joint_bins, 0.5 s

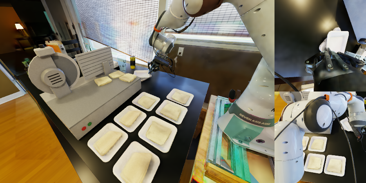R joints 1 43 -32 -104 74 134 -23, 630 -257 53, 39 26 -88, 73 50 47, 7. Camera 198 494 473, 50 -63 -59, -80 -60 -4

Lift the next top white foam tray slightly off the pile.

127 128 129 128 127 128 128 20
